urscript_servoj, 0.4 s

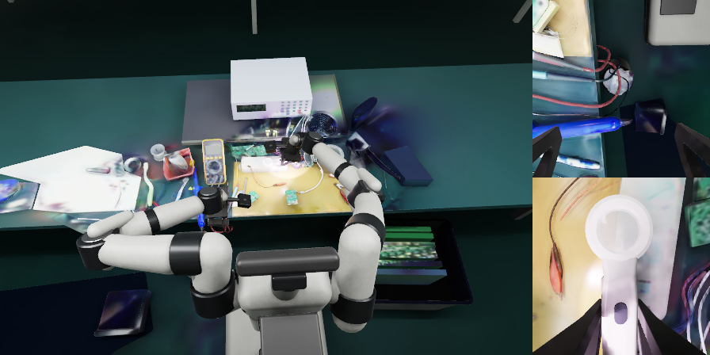R joints -47 19 -47 -66 -13 18 -68, 561 -55 74, 1 34 -94, 100 9 4, 27. L joints -54 72 -74 -141 -7 58 -57, 314 184 139, 3 0 -100, -100 -1 -3, 89. Camera -154 45 1169, 50 -2 -86, -5 -100 0
servoj([-0.8244, 0.3271, -0.8234, -1.1462, -0.2287, 0.3199, -1.1944]) # right
rq_move(180) # right
servoj([-0.9436, 1.2584, -1.2866, -2.4567, -0.1227, 1.0167, -0.9899]) # left
rq_move(3) # left

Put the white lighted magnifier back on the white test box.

servoj([-0.8172, 0.2144, -0.7987, -1.0655, -0.2706, 0.4044, -1.1409]) # right
rq_move(222) # right
